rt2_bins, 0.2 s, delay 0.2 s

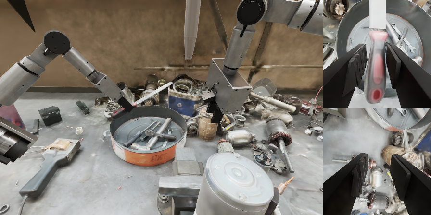R 633 -175 175, 27 -1 -96, 96 9 27, 34. L 739 130 149, 25 -51 -82, -82 -57 11, 29. Base. Camera 207 4 441, 87 -2 -49, -2 -100 1

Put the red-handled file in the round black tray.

0 128 128 128 128 128 128 141 129 127 98 129 129 128 255 128 128 128
